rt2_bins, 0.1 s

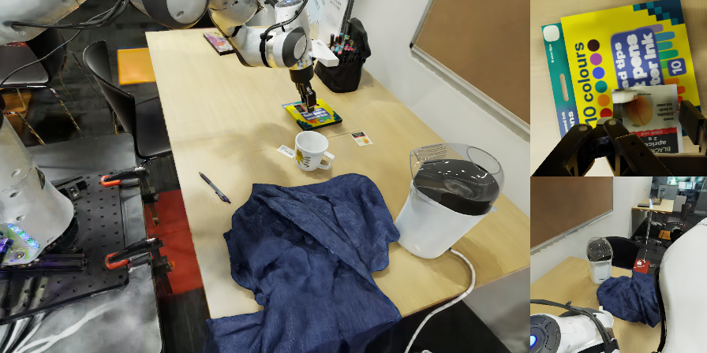R 764 295 61, 34 -3 -94, -9 -100 0, 56. Camera 250 -470 649, 31 61 -73, 93 -37 9

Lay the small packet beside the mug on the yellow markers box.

0 129 129 124 128 128 128 210
